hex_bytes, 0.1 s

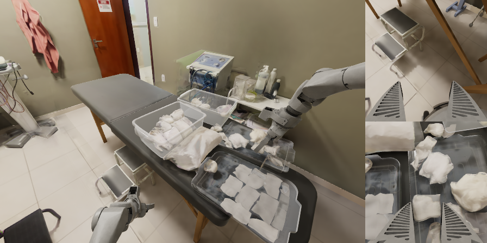R 409 550 540, -17 97 14, 71 2 71, 69. L -209 848 375, -1 88 48, 100 -1 3, 119. Base. Camera 648, 1 59 81, 100 -2 0

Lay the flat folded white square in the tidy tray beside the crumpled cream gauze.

8027F77D77FF80980274680080080080080080001C800800800
